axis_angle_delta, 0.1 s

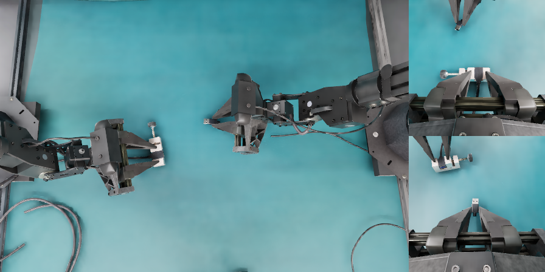R 37 -31 32, 5 79 -60, 100 -7 -1, 13. L -38 112 36, 15 -80 -58, -98 -18 0, 27. Camera -127 -3 673, 20 0 -98, -2 -100 0

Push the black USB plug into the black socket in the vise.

right position: -2.9 2.2 0.2; rotation: 0.06 -0.03 1.00 6.5; gripper: 0.0
left position: 0.2 0.8 -1.4; rotation: 0.98 -0.12 0.14 2.8; gripper: 2.6
